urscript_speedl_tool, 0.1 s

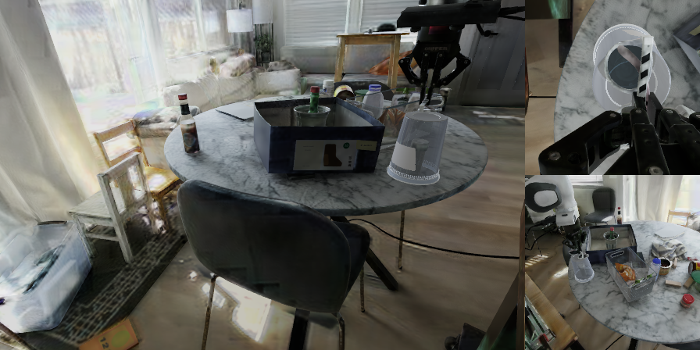R 347 157 613, 3 100 0, -82 2 58, 9. Camera 336, -2 47 88, 100 5 0

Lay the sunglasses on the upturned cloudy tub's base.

speedl(in_tool([-0.003, 0.001, 0.009, -0.02, 0.02, -0.04]), a=5)
rq_move(255)
